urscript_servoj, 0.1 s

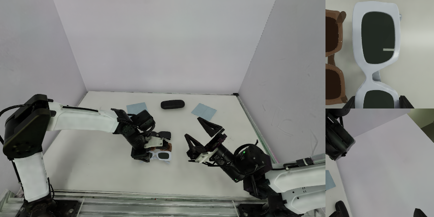R joints 72 67 14 69 26 -75, 176 -115 280, 69 67 25, 11 -44 89, 76. L joints -55 107 72 -38 9 33, 212 57 65, 4 -33 -94, -100 -1 -4, 45. Camera -178 -8 679, 76 0 -66, 1 -100 1
servoj([1.2504, 1.1636, 0.2394, 1.2033, 0.4563, -1.3008]) # right
rq_move(52) # right
servoj([-0.9520, 1.8631, 1.2561, -0.6626, 0.1574, 0.5821]) # left
rq_move(133) # left

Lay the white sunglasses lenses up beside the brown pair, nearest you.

rq_move(50) # right
servoj([-0.9544, 1.8996, 1.2224, -0.5722, 0.1722, 0.5815]) # left
rq_move(161) # left
